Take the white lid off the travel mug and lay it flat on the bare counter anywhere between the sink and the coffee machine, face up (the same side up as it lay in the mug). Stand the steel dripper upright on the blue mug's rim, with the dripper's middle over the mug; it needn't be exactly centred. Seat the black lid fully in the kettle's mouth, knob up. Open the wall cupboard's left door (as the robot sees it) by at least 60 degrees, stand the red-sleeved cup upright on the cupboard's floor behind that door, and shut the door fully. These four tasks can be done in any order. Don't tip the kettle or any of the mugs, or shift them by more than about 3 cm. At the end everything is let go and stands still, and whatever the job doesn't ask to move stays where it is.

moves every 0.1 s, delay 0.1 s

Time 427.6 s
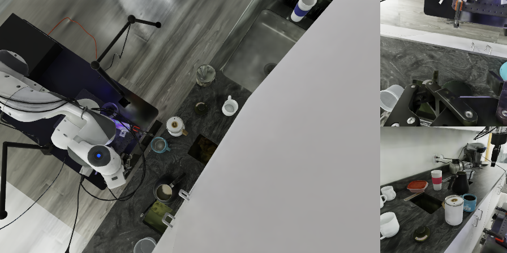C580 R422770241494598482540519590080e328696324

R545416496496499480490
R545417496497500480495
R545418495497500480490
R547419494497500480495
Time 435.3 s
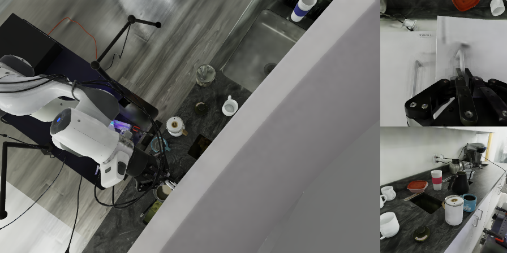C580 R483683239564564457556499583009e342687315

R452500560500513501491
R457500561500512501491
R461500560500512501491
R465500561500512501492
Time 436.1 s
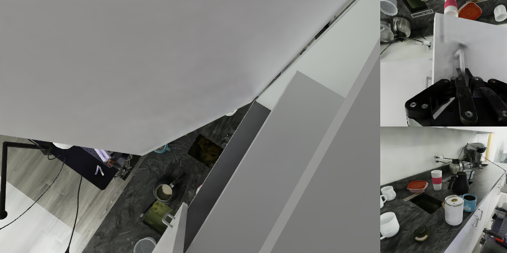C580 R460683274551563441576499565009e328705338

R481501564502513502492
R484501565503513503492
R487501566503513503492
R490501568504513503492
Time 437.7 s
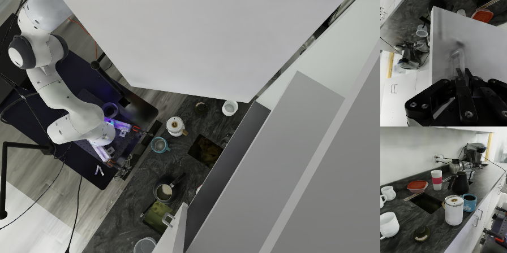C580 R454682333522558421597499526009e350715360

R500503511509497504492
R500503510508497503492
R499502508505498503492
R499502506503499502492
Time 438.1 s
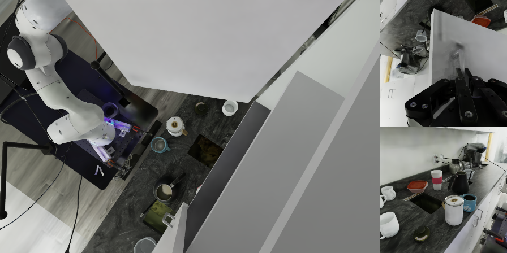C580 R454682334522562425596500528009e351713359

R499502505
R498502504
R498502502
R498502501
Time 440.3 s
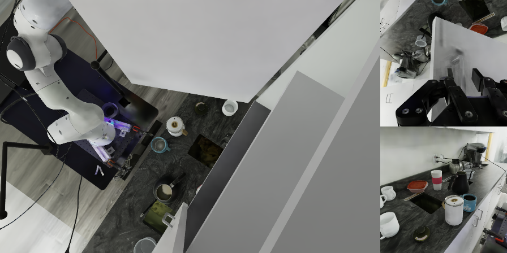C580 R453683340522565427596500530037e351711357

R462496528499493500500
R442497520499489501500
R432500493499484501500
R430502467499481502500
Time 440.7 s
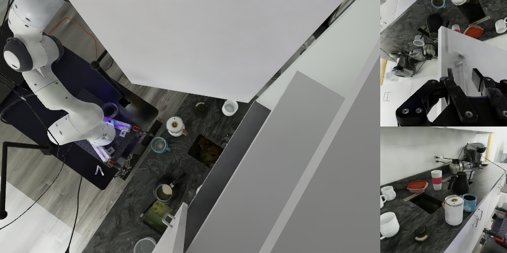C580 R444682347528564429593499536037e345713356

R441507438498480502500
R454510419497480502500
R468516409496480501500
R475521406495479501500
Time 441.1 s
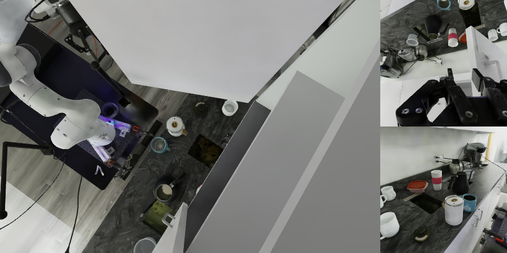C580 R426681334540567437585499553037e321718345

R492532410494478500500
R506540415493477500500
R524550424493477499500
R536555431494478499500
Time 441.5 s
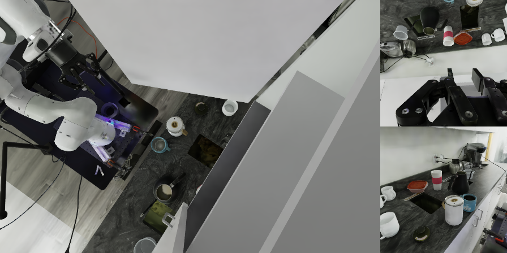C580 R425690306553567449569500572037e304725328

R543557437494478499500e474520458
R546556439494478499500e480512459
R547555442494478499500
R548554445495477500500
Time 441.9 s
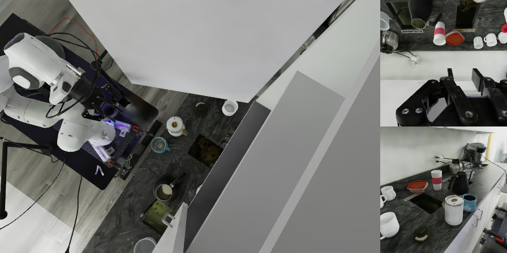C580 R438704290562566458556501583037e298728318

R548553447495477500500
R551552449496477500500
R554552451496477500500
R556552451496477501500
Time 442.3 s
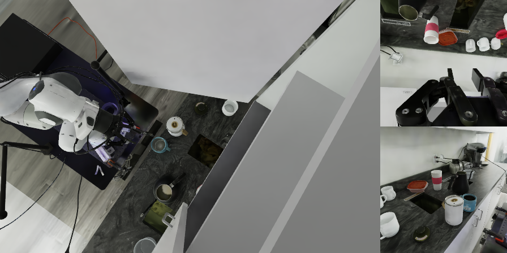C580 R452720273570565470538502593037e298724308

R558551452496477501500
R560551452496477502500
R561551452496477502500
R562552451496477502500
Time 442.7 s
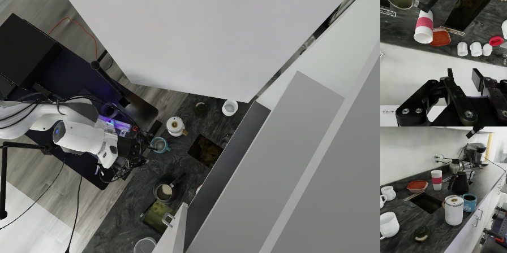C580 R467735258574565486517502599037e306711294

R561552450495478501496
R561553448494479501500
R558555448494479501500
R556556449494480500500
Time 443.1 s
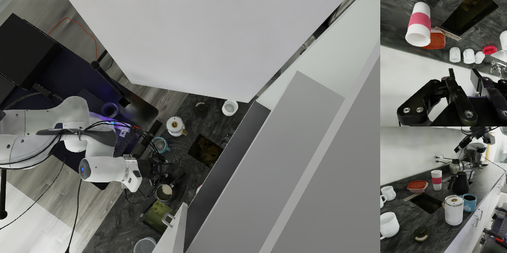C580 R482753245575566502496502600033e323699272

R553557450495480500500
R551558452495480499500
R546553458496482498500
R541548463497483498500
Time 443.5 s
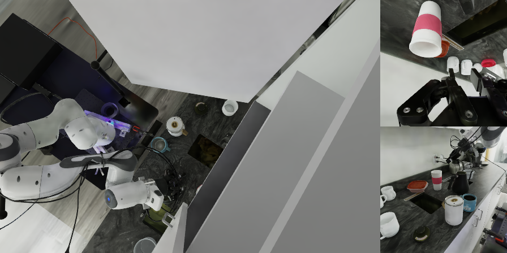C580 R495773230572568514477504597033e341700249

R533535474498486497500
R526525482500488497500
R517513492501491497500
R510506497501493497500
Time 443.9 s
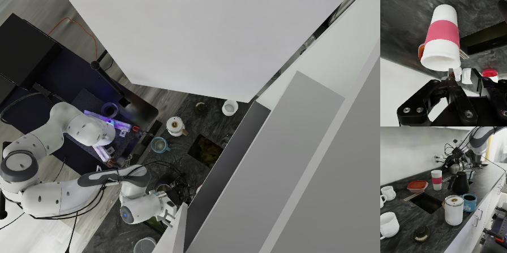C580 R504784221570569519468507594033e352706237

R506501501501495498500
R504500503500496498500
R504500503500496498500
R504500504500496498500
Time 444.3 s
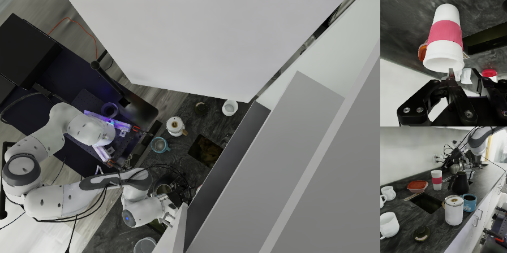C580 R505785220570568521466507594033e353708235

R504500503500496498500
R503500502501497498500
R502501501
hold
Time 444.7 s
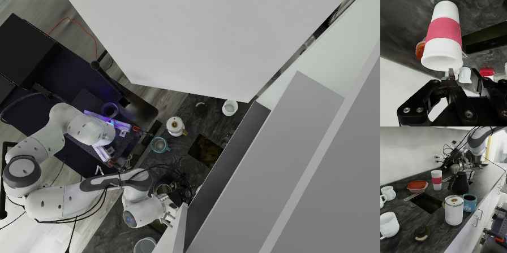C580 R506785221570567523463507593033e353710234

hold
hold
hold
hold
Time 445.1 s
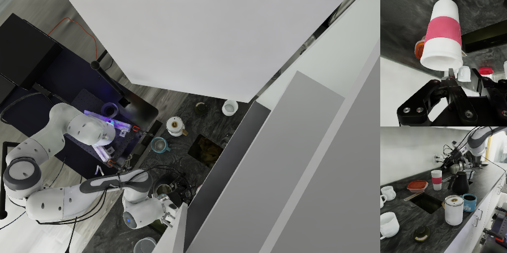C580 R506785221571566524462506592033e353712232

hold
R506507504499502501500
R512514508
R519521511499503501500
R524524509499504500500
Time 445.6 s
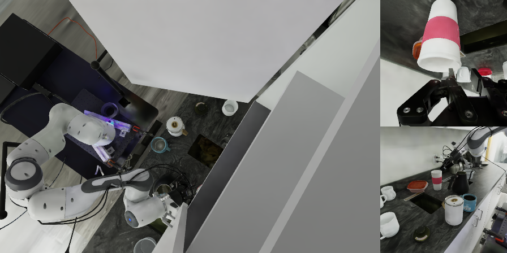C580 R507788223570567525461506592033e355712232

R525522506499505500500
R523519502498505500500
R519514498498505500500
R515510496498504500500
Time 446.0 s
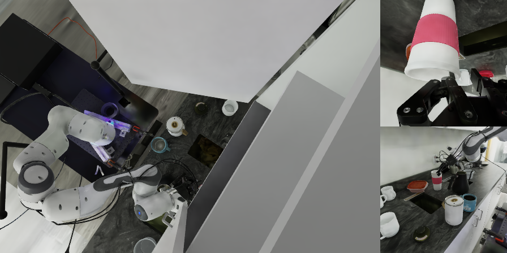C580 R514795228570566525461506592033e363714229

R509504494498504500500
R505500492498505500500
R501498492499505500500
R500498493499505500500
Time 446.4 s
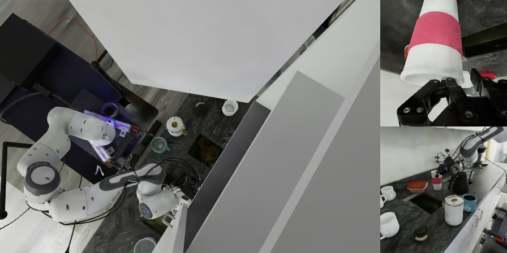C580 R517798228570567525461506592033e368715228

R500497493499504500467
R500497494499504500467
R500498495498504500470
R499499497498503501480
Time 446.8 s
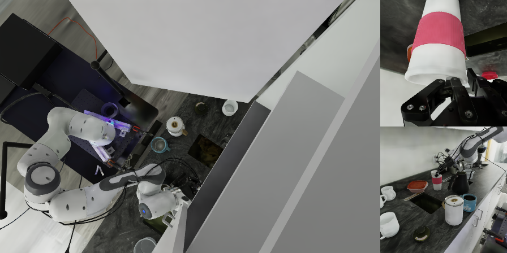C580 R518797227571566524464506593017e368714229

R499500500499501501487
R498501501499500501487
R497487503500500500488
R495474505
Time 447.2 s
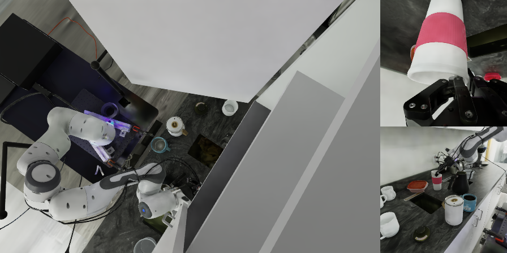C580 R518797226571567521465507593013e368712230

R484456517501503500490
R472442527501505500490
R461432535500508501490
R454429539499510502490
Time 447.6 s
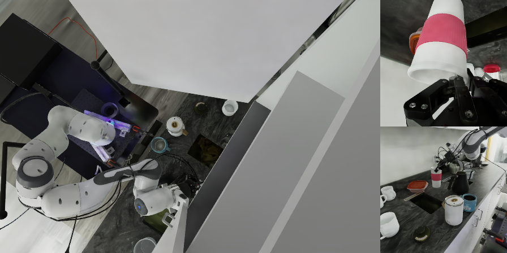C580 R516784231573565520468507595012e363707235

R456427536499512503490
R461425531499513504490
R468421523499513504490
R474415518500513502490
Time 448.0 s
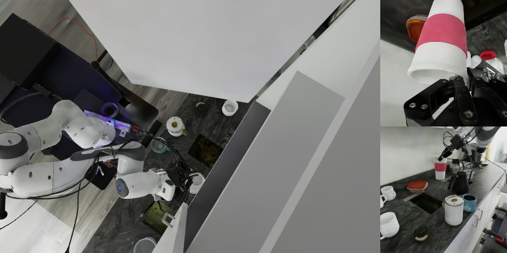C580 R505762243574566511479507598012e348695253

R477408515500513501490
R477402513501512500490
R477396513501512499490
R475391513500512498490e468502539
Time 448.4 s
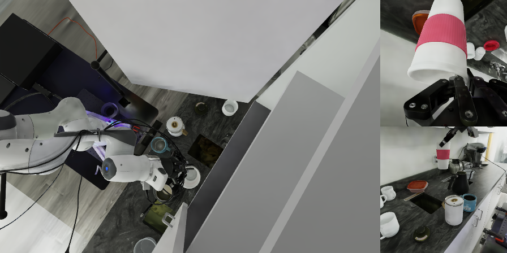C580 R501740249573568500493507599012e340690269

R475389512500512498490
R475389512500512499490
R482388509500512499490
R488388507500512499490
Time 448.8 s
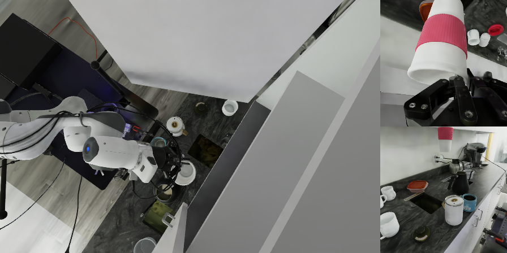C580 R497712254573567491506507600012e335689278

R499389501500512499490
R510392496500512500490
R519401492499512501490
R524409491499511501490
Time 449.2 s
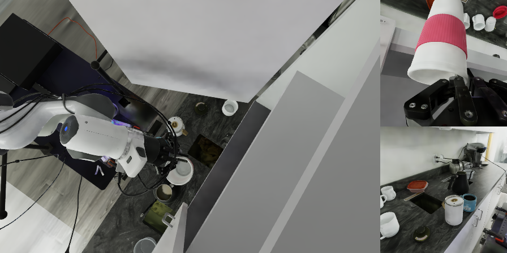C580 R498681255573566481520506598012e342686283

R521425493499508501490
R516438494500506501490
R506455496500503501490
R497466498
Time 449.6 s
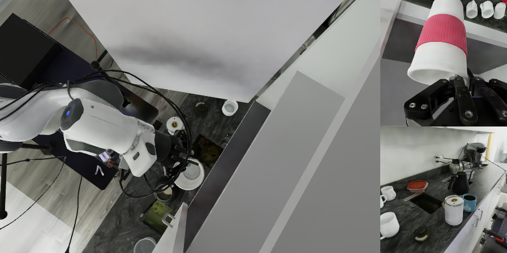C580 R505668253570567475527507596012e354682286

R491474500
R487477501
R485479502
R487481502
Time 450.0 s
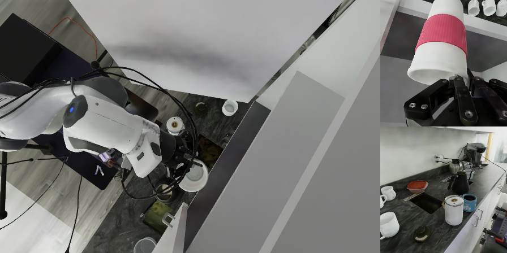C580 R507665252569567474529507595011e358681287

R491488502
R494495502
R497501501
R499503500
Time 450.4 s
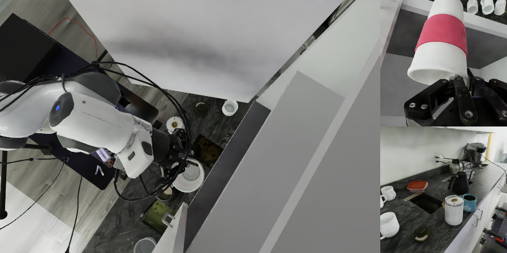C580 R504660253570567475528507596011e358681288

R499503500
R499503500
R499503500
R499503500
R499502500
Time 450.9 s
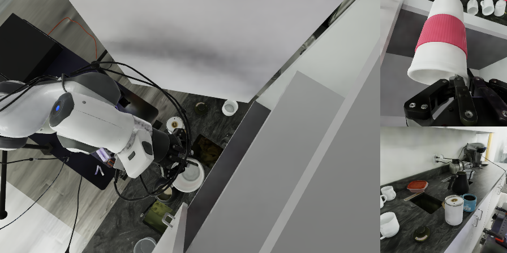C580 R504660253570567475527508596011e358681288

hold
hold
hold
hold
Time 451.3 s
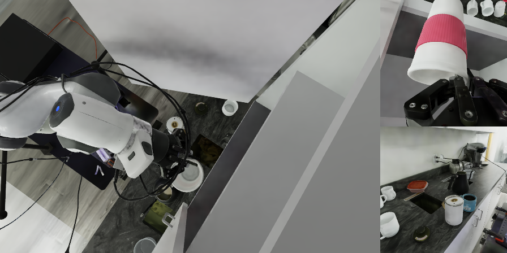C580 R503661253570567475527507596011e358681288

hold
R502499500
R502499500
R512500495
R523501490500500501490
R538502483499500502490
R552501477499500503490
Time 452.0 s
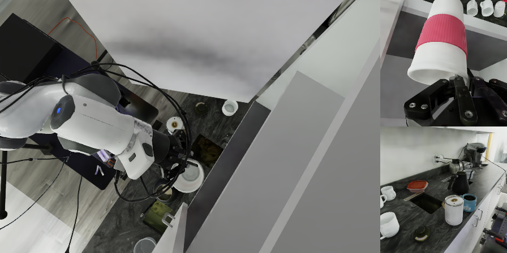C580 R505662252569568476527507596011e359681288

R562499474498500503490
R567497474497501503490
R566496476497501504490
R562495479496501504490
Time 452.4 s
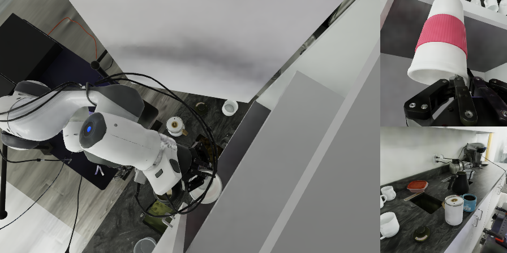C580 R518665244567570476527507596011e373680288

R547502485496501504490
R533508490496501503490
R519512495498501503490
R509511498
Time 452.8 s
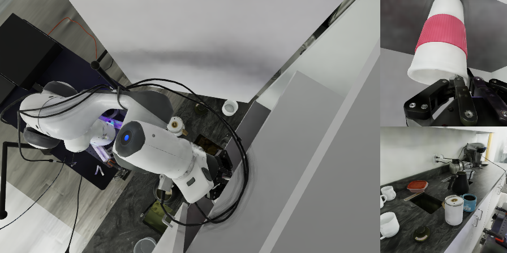C580 R531668240565571474527510596011e389682289

R504507498
R503507499
R502505499
R502503499
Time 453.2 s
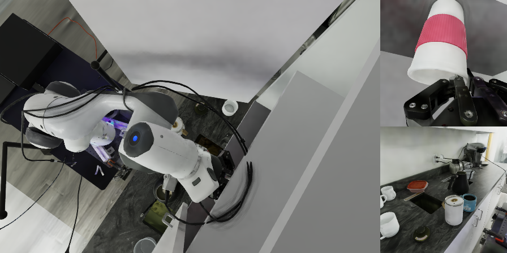C580 R533671239564572474527510596011e390683289

hold
hold
hold
hold
hold
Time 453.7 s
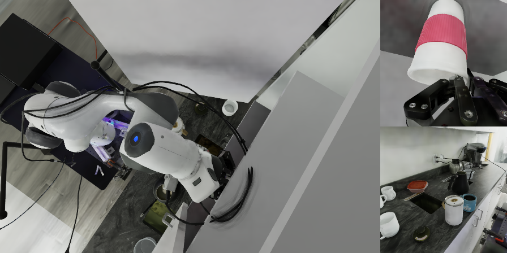C580 R533671239565572474527511596011e390683289

hold
R499502500
R499502501
R499502501
